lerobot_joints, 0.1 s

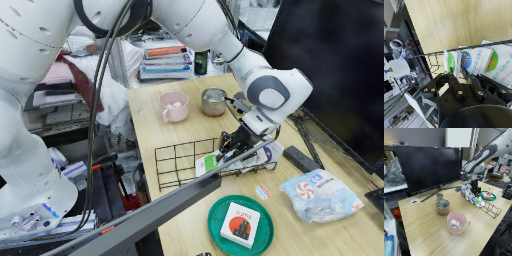R joints -2 43 -12 -92 11 100 96, 520 -104 72, -53 16 -83, 74 -39 -55, 34. Camera 202 -527 667, 33 68 -66, 90 -43 0
{"j1.pos": -2.1, "j2.pos": 42.6, "j3.pos": -12.3, "j4.pos": -92.3, "j5.pos": 10.6, "j6.pos": 100.4, "j7.pos": 95.9, "grip.pos": 38}

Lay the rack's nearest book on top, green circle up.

{"j1.pos": -1.8, "j2.pos": 41.5, "j3.pos": -12.3, "j4.pos": -94.5, "j5.pos": 10.6, "j6.pos": 102.2, "j7.pos": 96.0, "grip.pos": 39}
